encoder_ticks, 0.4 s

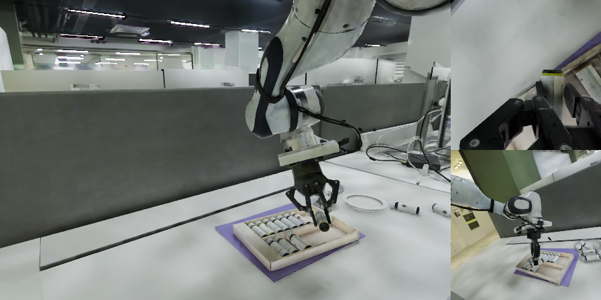R joints 42 58 -52 -103 45 105 13, 501 -30 79, -47 7 -88, 65 70 -29, 23. Camera 145 492 404, 81 -54 -23, -56 -83 -2
2524,2711,1456,873,2556,3239,2196,23

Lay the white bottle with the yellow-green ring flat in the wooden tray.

2442,2700,1545,923,2504,3228,1823,1
